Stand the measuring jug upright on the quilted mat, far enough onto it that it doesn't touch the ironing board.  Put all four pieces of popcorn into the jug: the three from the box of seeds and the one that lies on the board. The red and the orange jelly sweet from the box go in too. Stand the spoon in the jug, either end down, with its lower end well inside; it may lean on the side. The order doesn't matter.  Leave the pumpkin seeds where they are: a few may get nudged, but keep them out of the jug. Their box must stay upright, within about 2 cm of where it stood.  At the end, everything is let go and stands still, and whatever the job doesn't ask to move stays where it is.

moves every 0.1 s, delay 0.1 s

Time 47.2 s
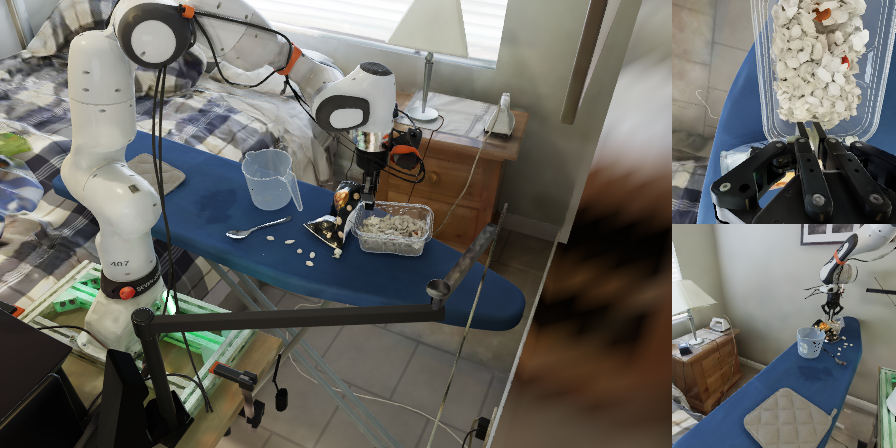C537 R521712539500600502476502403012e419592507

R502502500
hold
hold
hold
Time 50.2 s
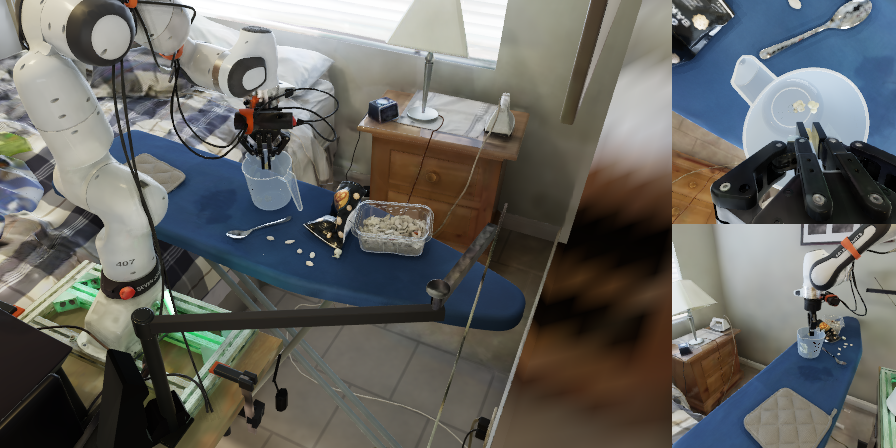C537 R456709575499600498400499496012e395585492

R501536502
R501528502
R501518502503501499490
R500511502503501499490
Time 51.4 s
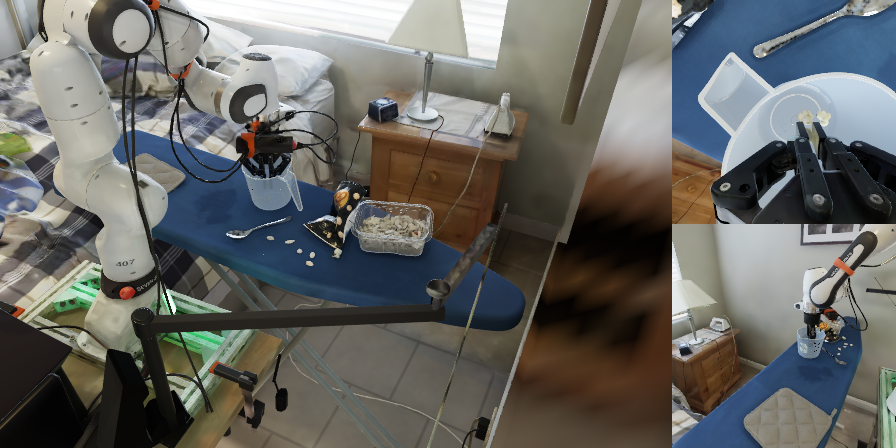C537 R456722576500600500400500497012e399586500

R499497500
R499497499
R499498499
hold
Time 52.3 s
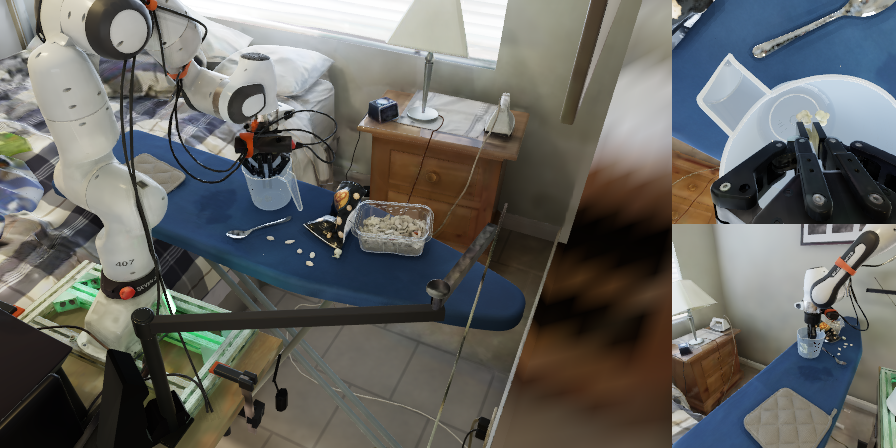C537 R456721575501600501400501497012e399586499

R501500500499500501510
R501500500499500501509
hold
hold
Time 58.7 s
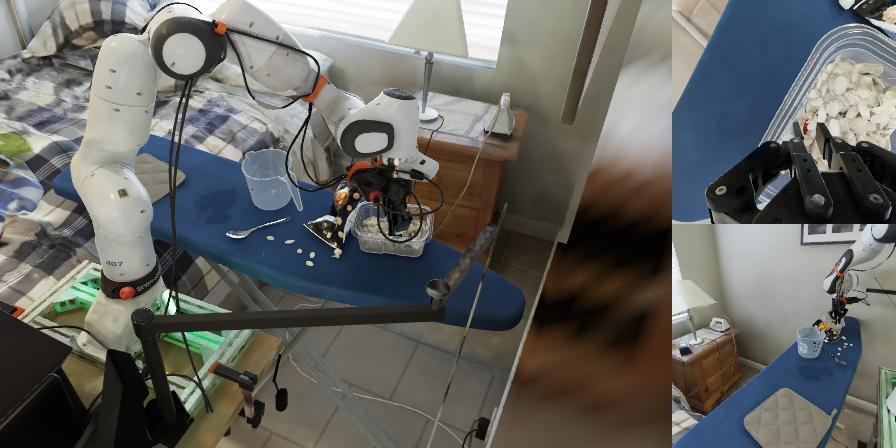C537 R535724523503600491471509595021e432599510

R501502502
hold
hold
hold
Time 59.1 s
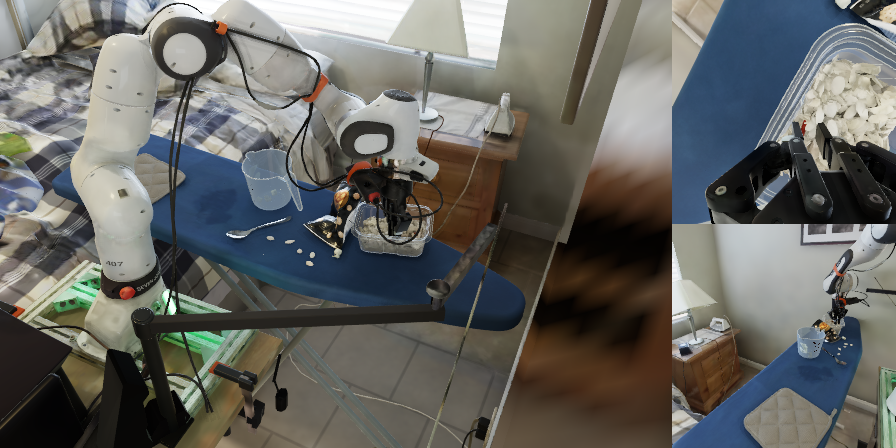C537 R535724524502600492471508595021e432599510

hold
hold
hold
hold
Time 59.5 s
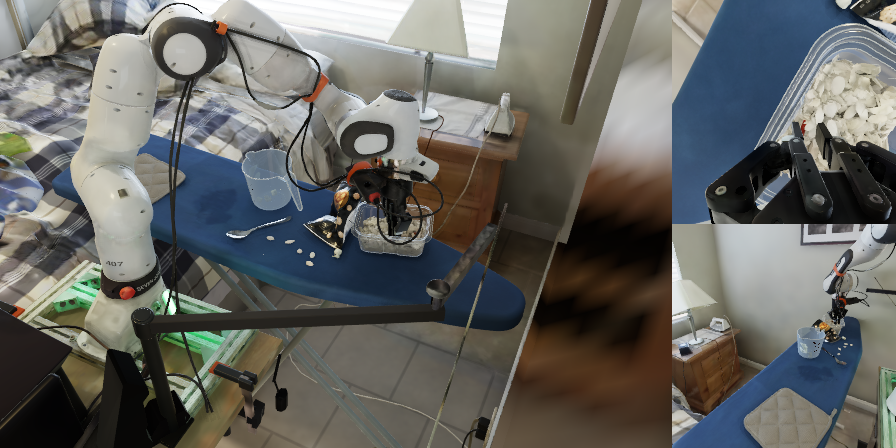C537 R535724524502600493471508595021e432599510

hold
hold
hold
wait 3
R500500500500500500479
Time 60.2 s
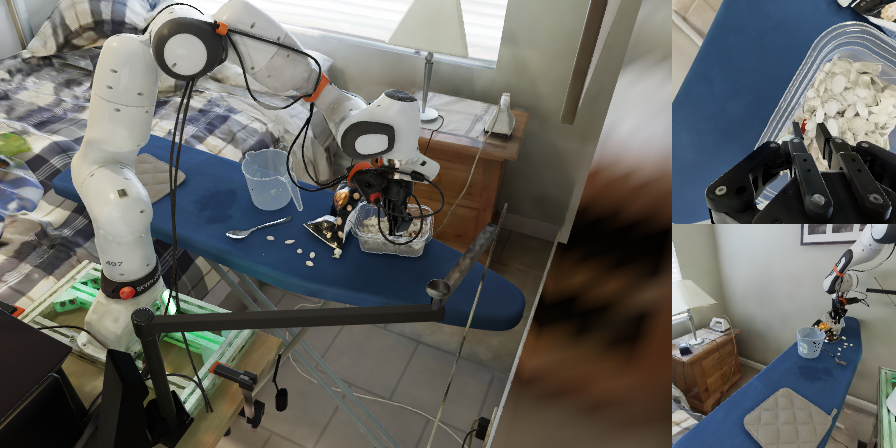C537 R536724524503600493471508595021e433599510

R500500500500500500479
R500500499500500500483
R499500499499500500493
R497502500
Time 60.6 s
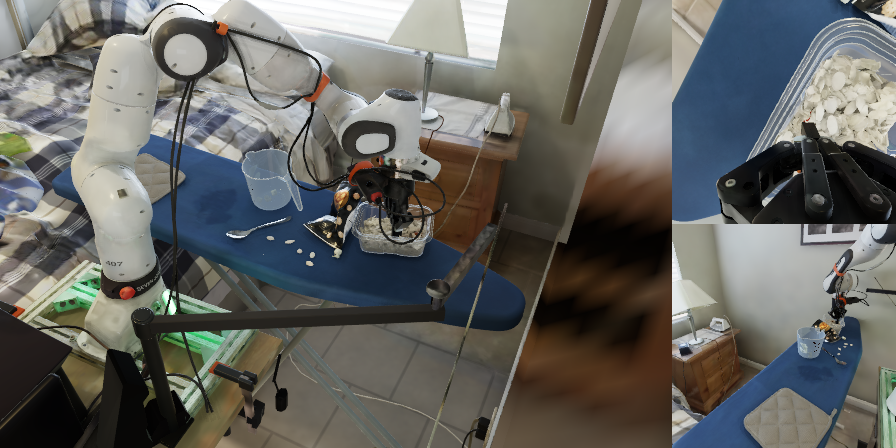C537 R537724524503600493471508595000e433600510

R496502500
R497502500
R497501500
R497501500
R497501500
R497501500
R497493500
R497485501
R497466501
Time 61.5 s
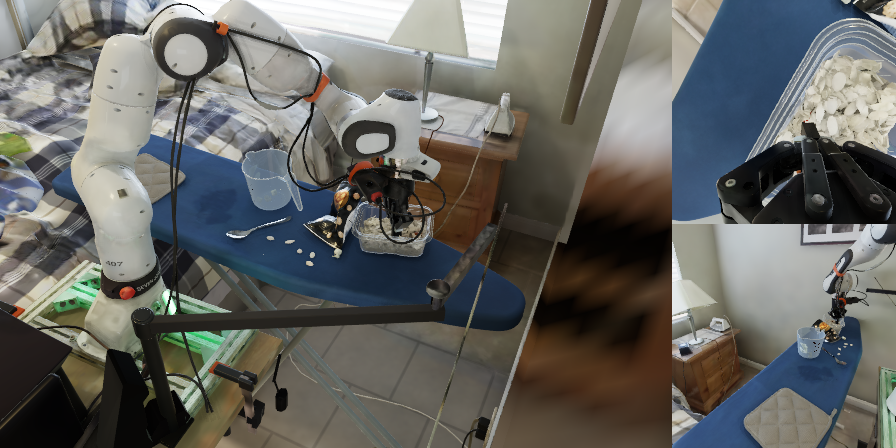C537 R536724524503600492470508595000e432599510

R497446501
R488426507501502500500
R478413512502503500500
R455428524503504500500
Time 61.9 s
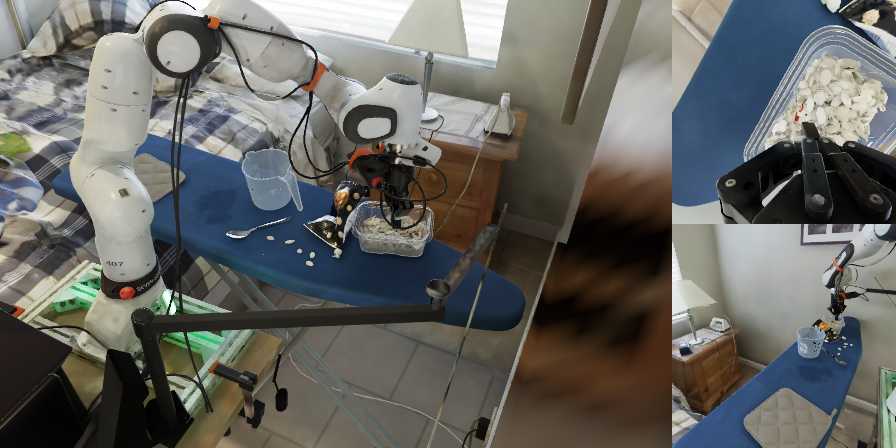C537 R535714526502600492470509595000e428597508

R436448534503505500500
R421468540503505500500
R414481543503505501500
R412484543504505500500
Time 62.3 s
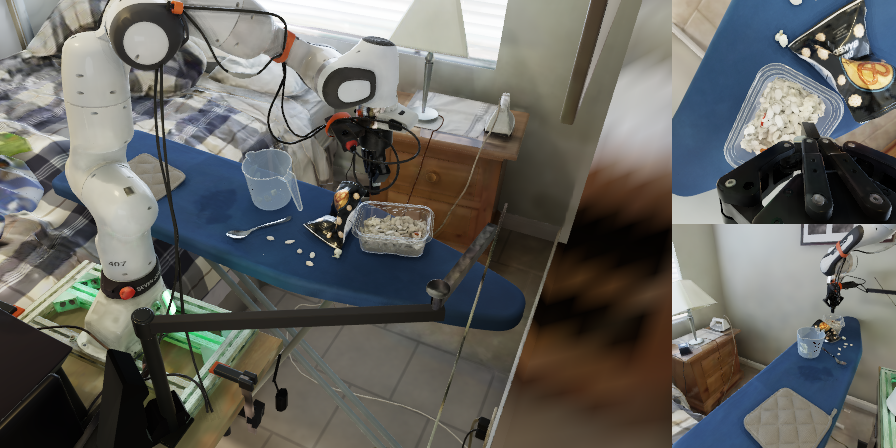C537 R520700538501600494473506596000e415590502

R413483541504506500500
R415482539504506499500
R416481538504506499500
R417483538504505499500
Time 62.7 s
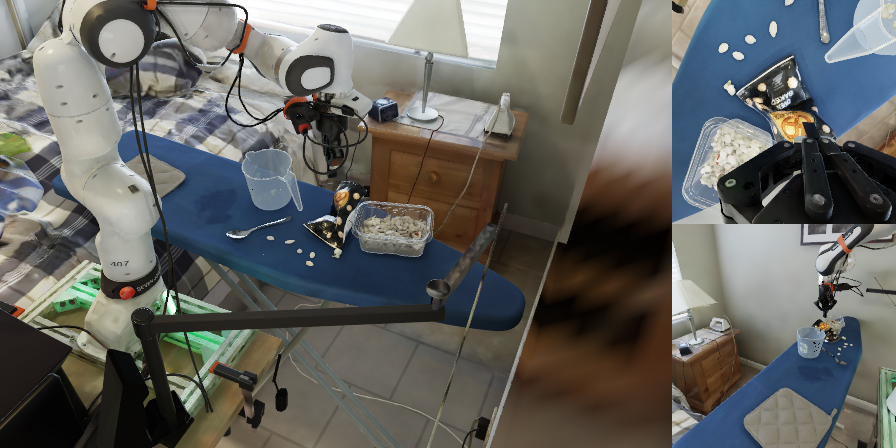C537 R495698555499600496477503597000e404586496

R418484539504504499500
R420489539503504499500
R421493540503503499500
R437512531503503500500
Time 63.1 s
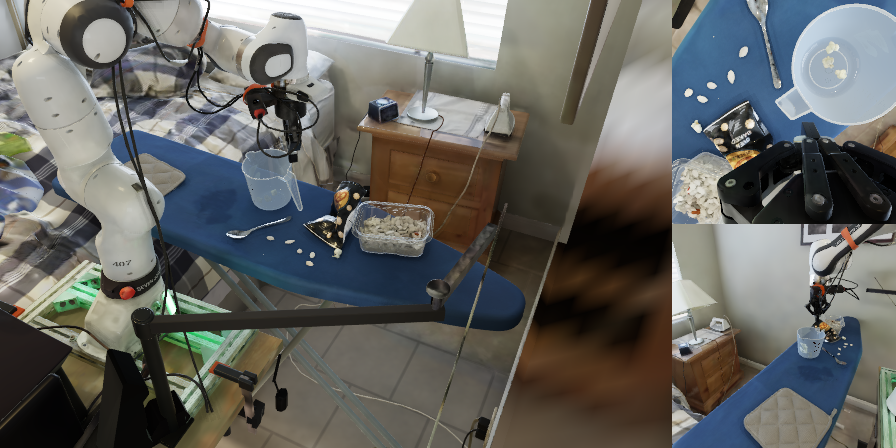C537 R471697569500600497479503598000e395585491

R453530523503503500500
R475545511503503500500
R490553504503503500500
R499547503503503500500
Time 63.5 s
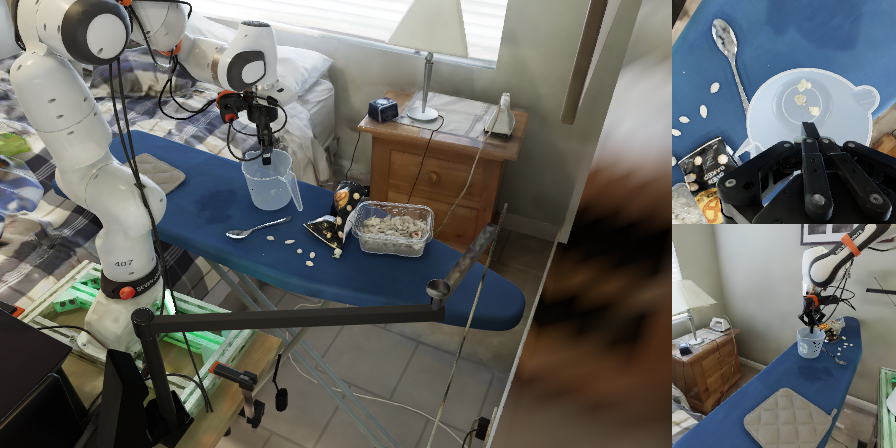C537 R456706575500600497478503598000e393585492

R502539503503503500500
R503529504503503500500
R504522504503503500500
R504511504503503500500
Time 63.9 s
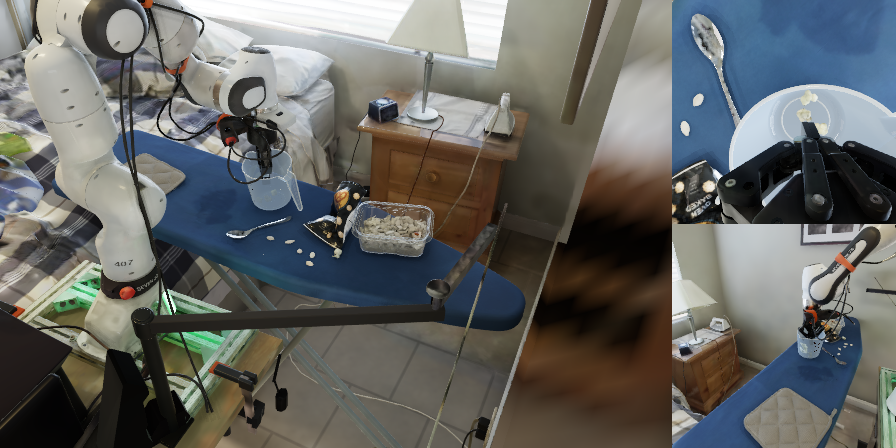C537 R455720575500600497478503598000e398586499

R505503503503503500500
R505498503503503500500
R505495503503503499500
R505495503503503499500
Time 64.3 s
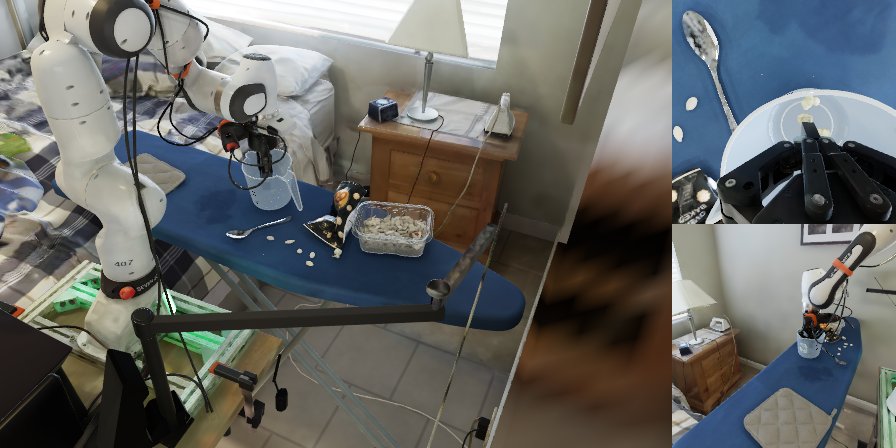C537 R455723575500600497478503598000e399586501

R505495503503503499500
R504495502503502500500
R502496501
R501496500
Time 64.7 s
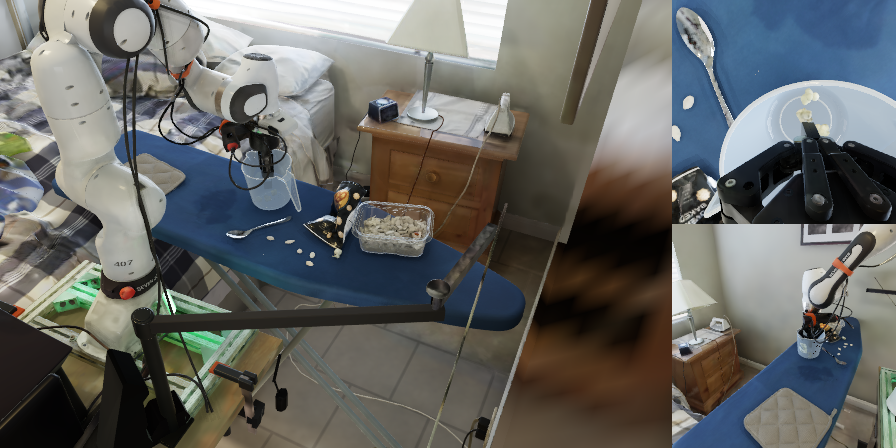C537 R456722576500600499481501598000e399586501

R500496500
R499497500
R499498499
R498499499
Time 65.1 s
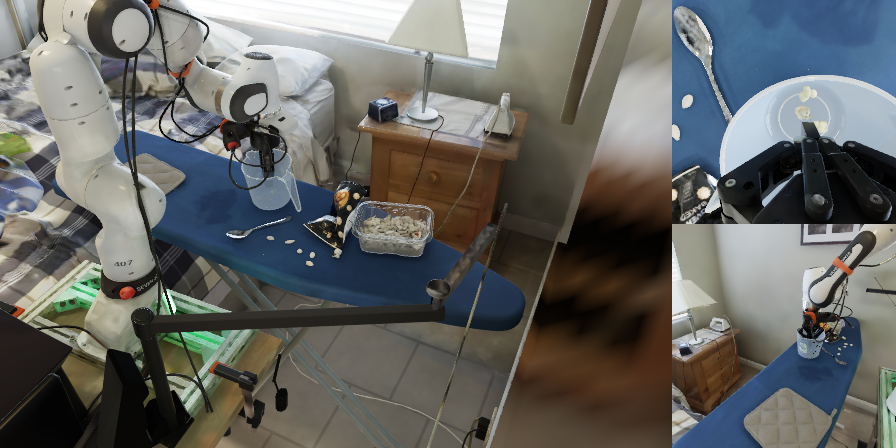C537 R457721576500600500482500598000e399586500

R498500498
R498501498
R498501498
hold
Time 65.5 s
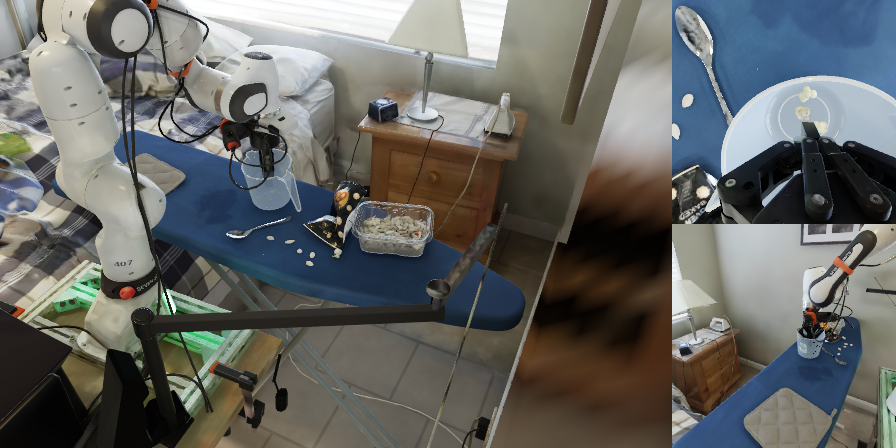C537 R456721576500600500481500598000e399586500

hold
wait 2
R500485500
R500471500
R500444500
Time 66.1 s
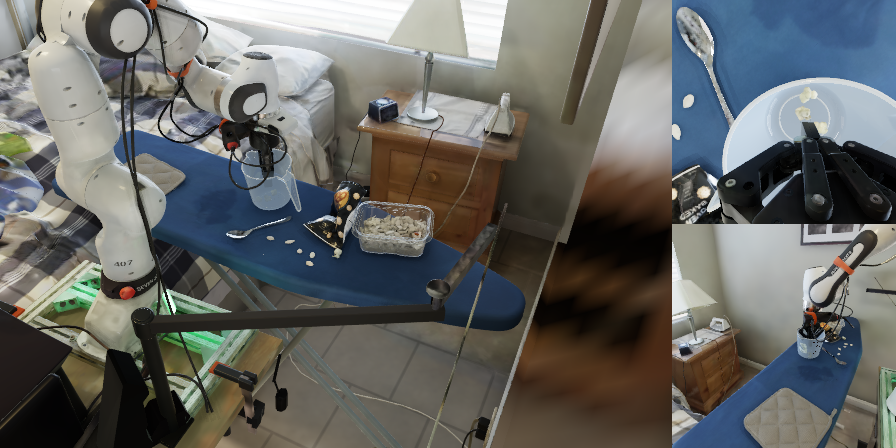C537 R456720576500600500481500598000e398586499

R500423500
R518423488499500500521
R536432476499499500521
R557461461498499500518
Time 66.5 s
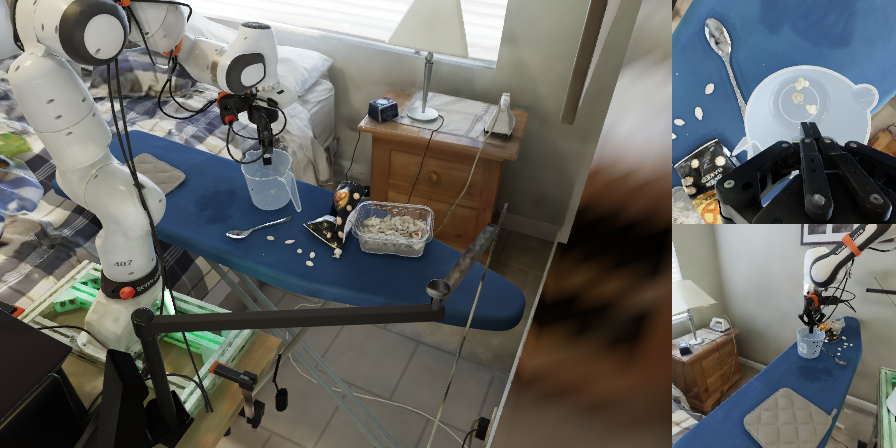C537 R458701575500600501480499598008e392585490

R572486452496498500508
R580504448495497500500
R583512448494497500500
R586515450493496500500
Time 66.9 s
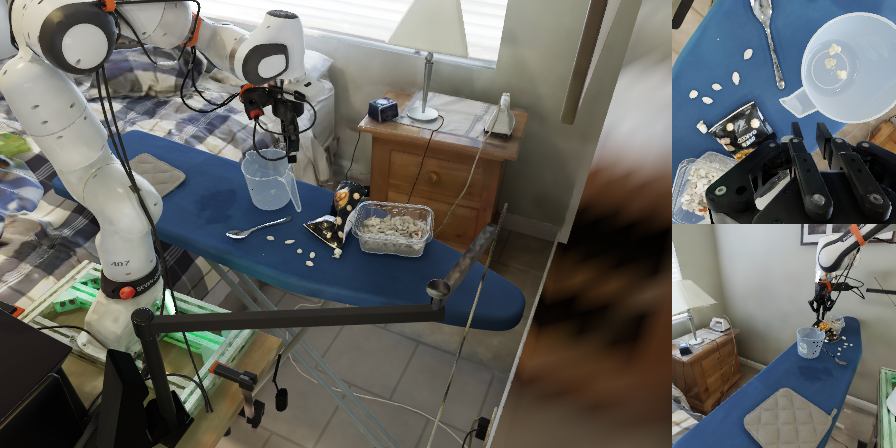C537 R476694561501600502479498598022e391585487

R588515452493496499500
R590515453493496499500
R592515453493496498500
R593515453493496498500
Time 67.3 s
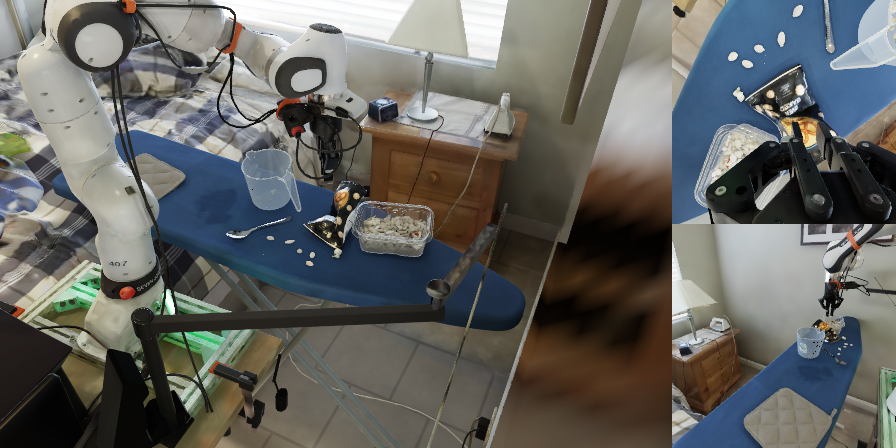C537 R498696545500600499476501597022e401586492

R594516452494496498500
R587519457494497498500
R581522462495497499500
R564531474496498499500
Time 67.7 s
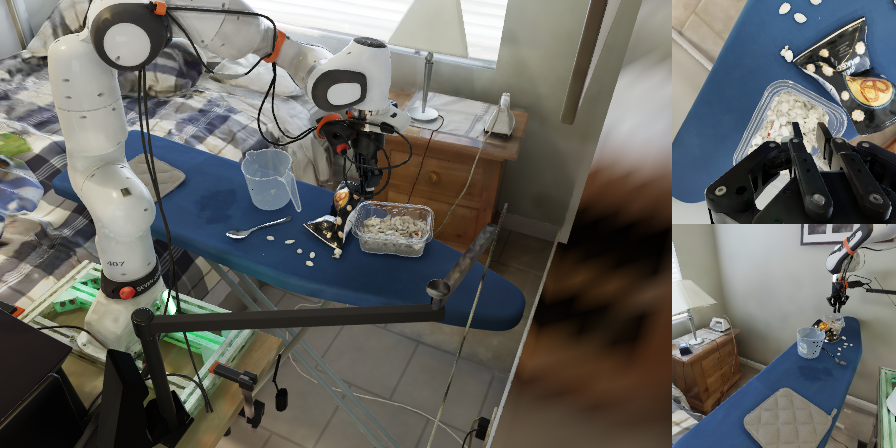C537 R521699530501600496472504596022e413589499

R551538483496498499500
R535539492497499499500
R525537497497499499500
R519525500
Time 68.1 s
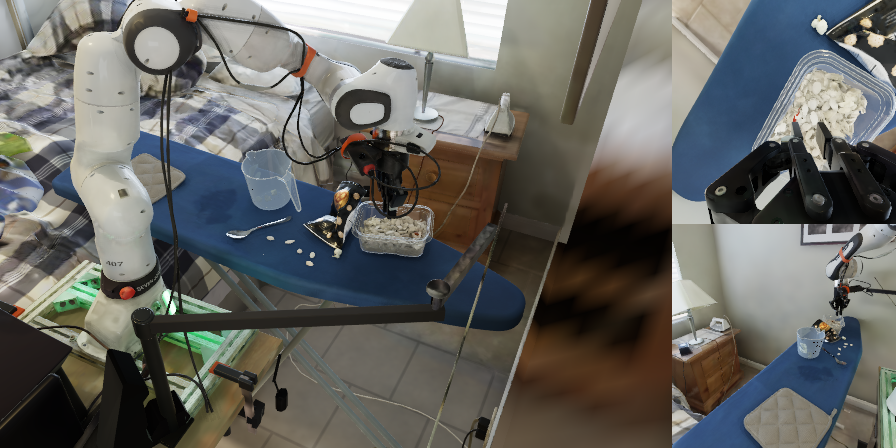C537 R532708524501600494471506595022e424594504

R516515500
R514507500
R513503500
R512503499
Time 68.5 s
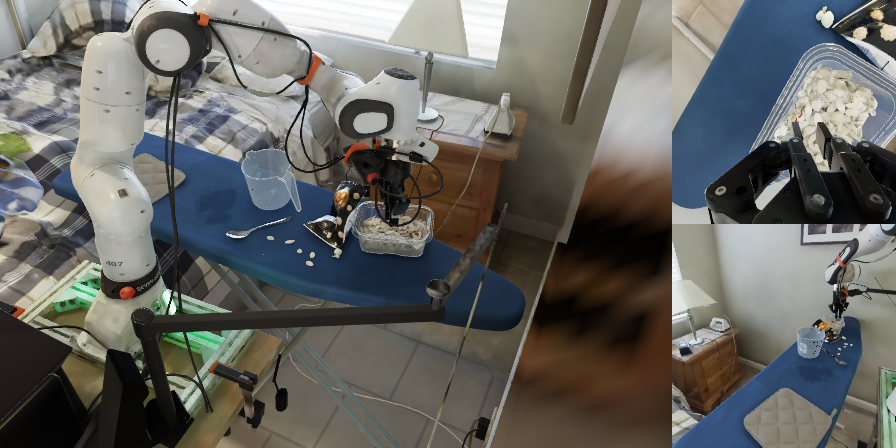C537 R533712524500600493470506595022e427595506

R512503499
R510504499
R508504499
R505503500
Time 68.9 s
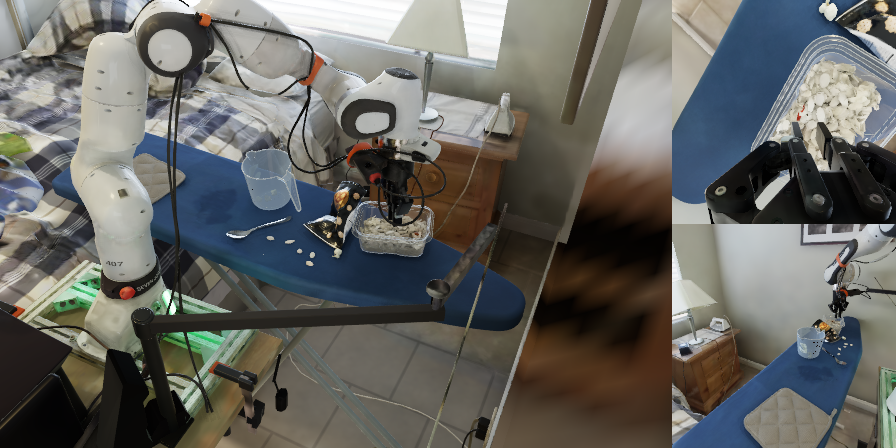C537 R535712524502600493471507595022e428596507

R502501500
hold
R499499501
R498499500
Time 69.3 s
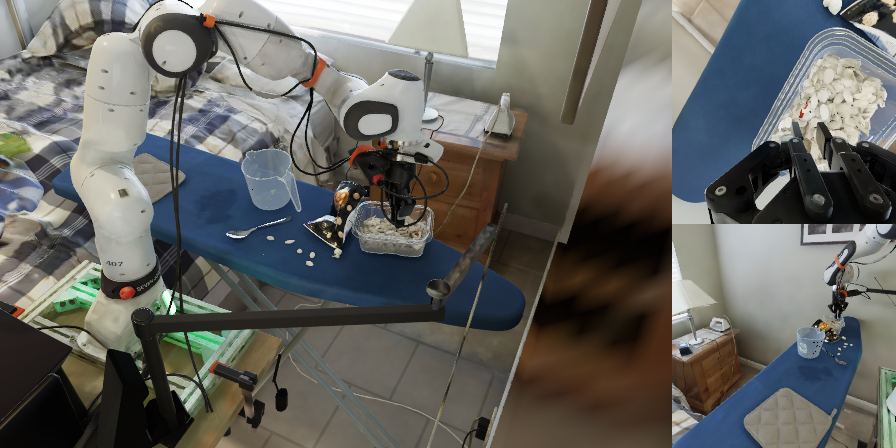C537 R536713524502600492470508595022e429597508

R498499500
R498499499
R498499499
R498499500
R498499500
R498499500
R495500500501507500494
R492501500501514500494
R488503501502524500500
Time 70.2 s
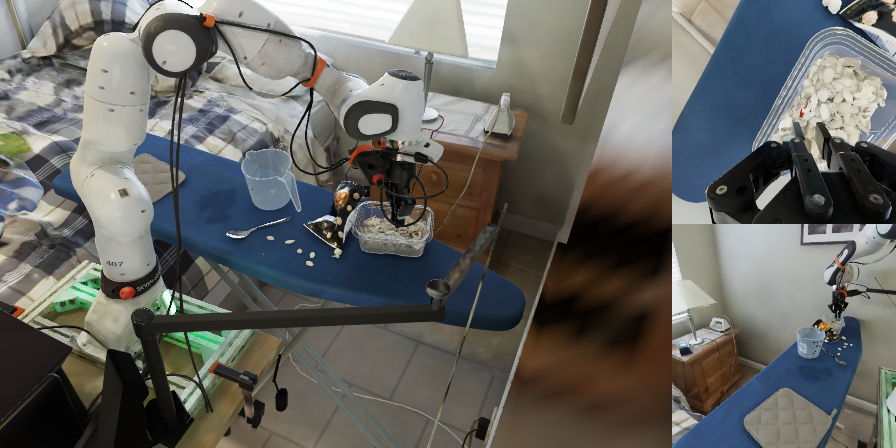C537 R536713524502600492473508596017e429597508

R483505501502532500500
R483505501502532500500
R484505501502530500500
R487509501502521500500
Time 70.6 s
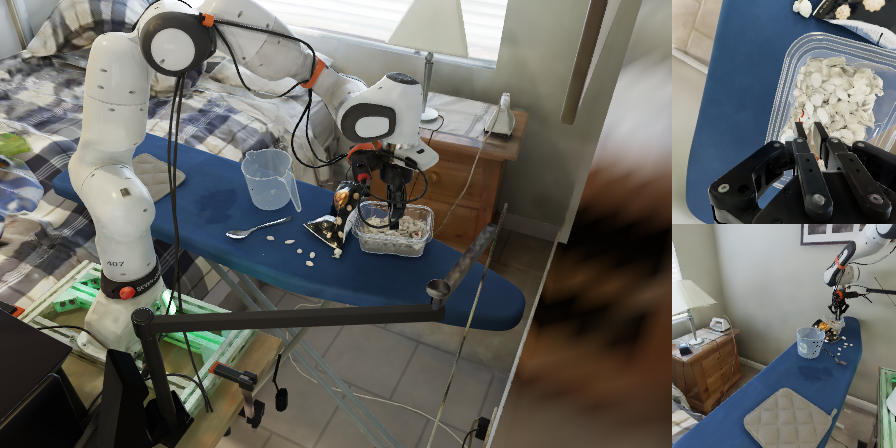C537 R534715524500600493500507600015e428597508

R489513500501514500500
R491515500501508500500
R493515499501505500500
R496515499501504500500
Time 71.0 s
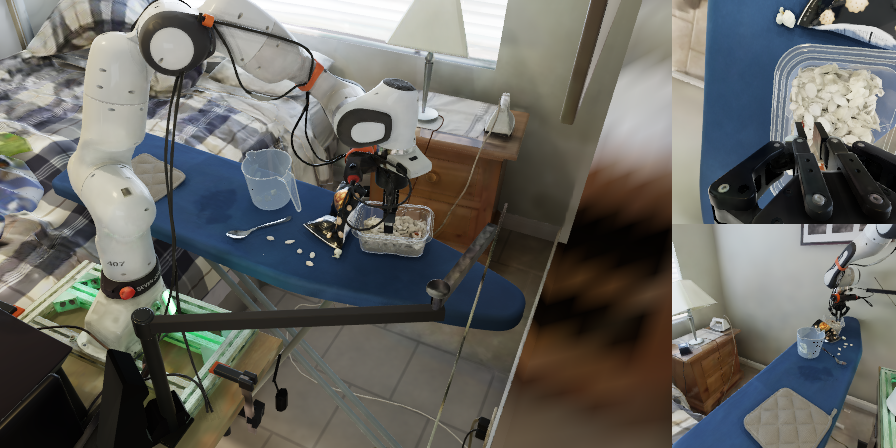C537 R531718524499600494513506599015e428597508

R498515499
R499517499
R500518500
R500514500
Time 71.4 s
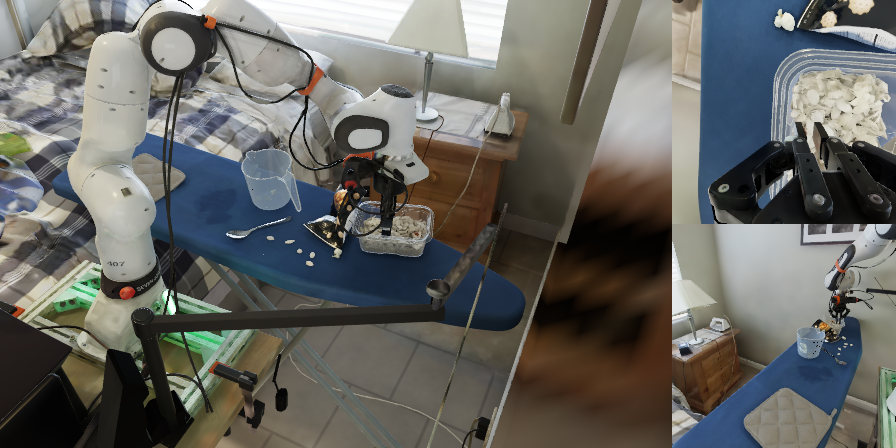C537 R530721524499600495514505599015e429597509

R501510500
R501506501
R501505501
R501504501
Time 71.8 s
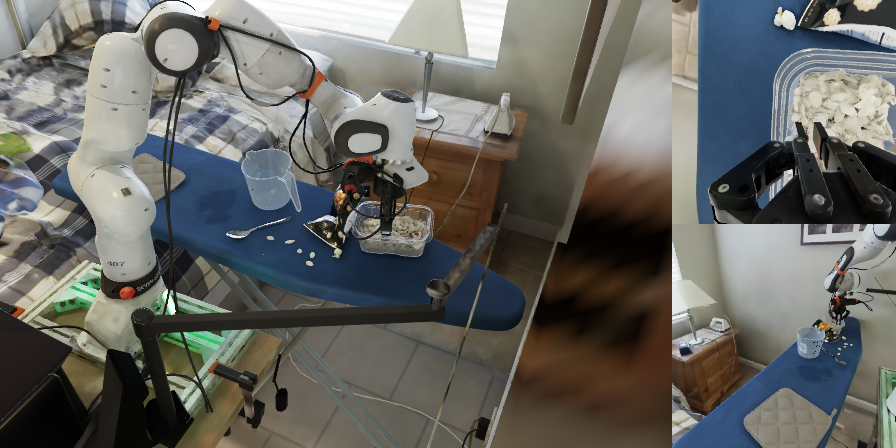C537 R530723523499600495515505599015e429598510

R501504501
R500504501
R500503500
R500503500
hold
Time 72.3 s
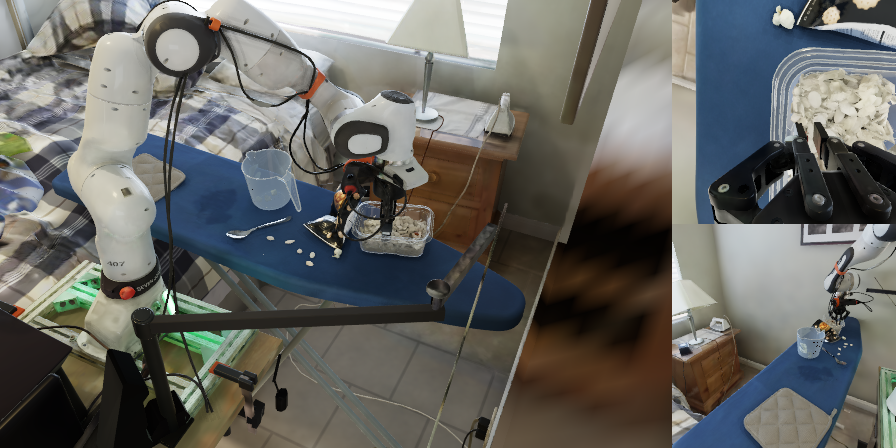C537 R530724523499600495515505599015e430598510

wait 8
R501500500
R503499500
R505499500
R507499499
R507500499
R507502499
R507502499
R507502499
R507502499
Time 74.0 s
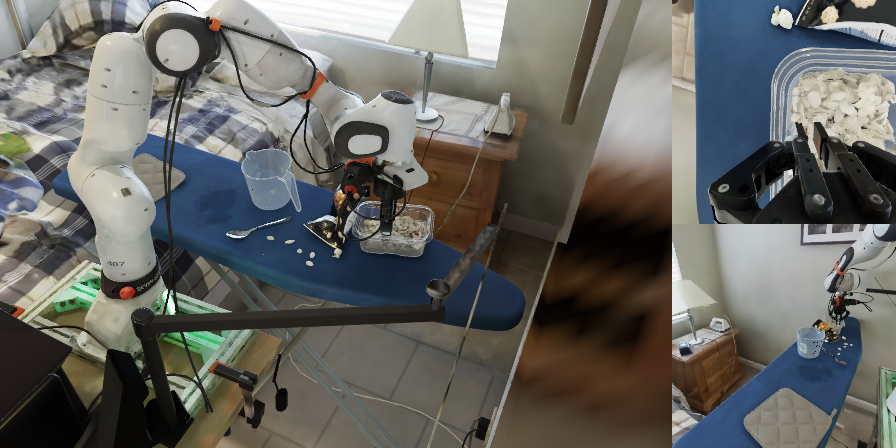C537 R531724523499600495516505599015e430598510

R507502499
R507502499
R507502499
R507502499
R507502499
R507502499
R507502499
R507502499
R507502499
R507502499
R507500499
R507499499
R507499499
R506499499
R506499499
R506499499
R505499499
R503499499
hold
R499497501
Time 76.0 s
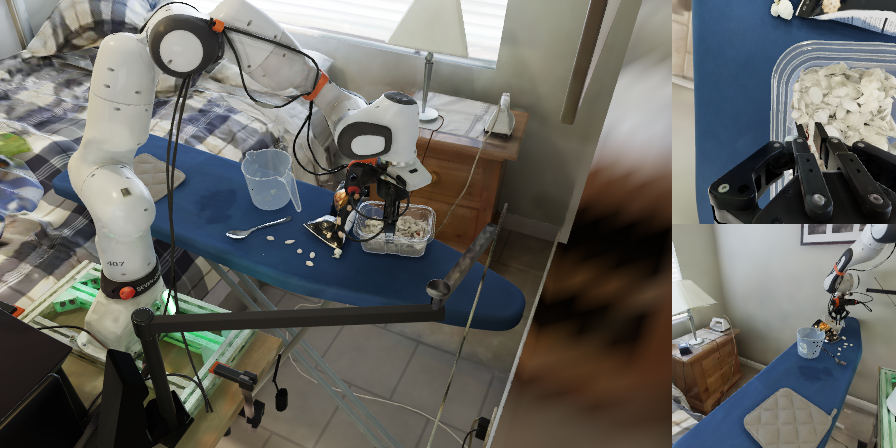C537 R533724523499600495517505598015e431599510

R498497500
R498497500
R498497500
R498497500
R498497500
R498497500
